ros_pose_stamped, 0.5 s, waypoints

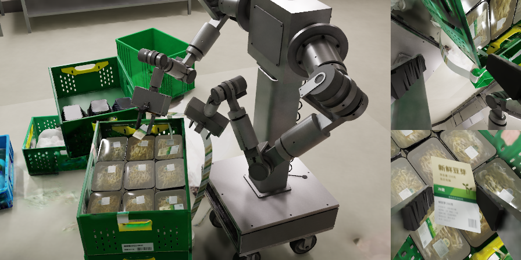R 548 -44 861, 41 32 -86, 60 -80 -2, 53. L 351 108 904, 2 -54 -84, 65 -64 42, 76. Camera 869 1471 1905, -28 -77 -56, -94 34 0
right_pose: {position: {x: 0.5477, y: -0.0444, z: 0.8611}, orientation: {x: -0.915, y: -0.301, z: -0.253, w: 0.092}}
right_gripper: {position: 0.0534}
left_pose: {position: {x: 0.3514, y: 0.1081, z: 0.9038}, orientation: {x: 0.901, y: 0.333, z: -0.089, w: 0.264}}
left_gripper: {position: 0.0760}

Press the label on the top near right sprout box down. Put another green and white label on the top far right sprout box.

right_pose: {position: {x: 0.6082, y: -0.0826, z: 0.8361}, orientation: {x: -0.968, y: -0.001, z: -0.252, w: -0.002}}
right_gripper: {position: 0.0474}
left_pose: {position: {x: 0.2804, y: 0.0596, z: 0.8438}, orientation: {x: 0.959, y: 0.078, z: 0.022, w: 0.270}}
left_gripper: {position: 0.0757}
